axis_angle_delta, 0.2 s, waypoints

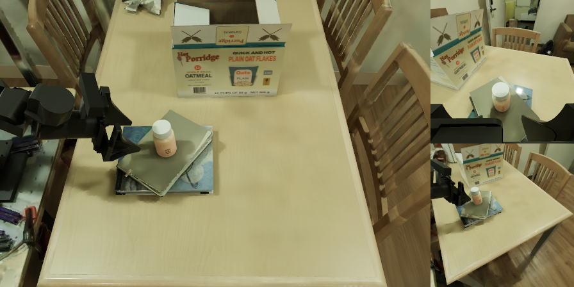R 391 5 154, 85 33 -41, 35 -94 -3, 74. Camera 574 -486 825, 1 57 -82, 100 -1 0

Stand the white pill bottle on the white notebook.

position: 0.1 0.1 1.2; rotation: -0.25 -0.64 0.72 2.1
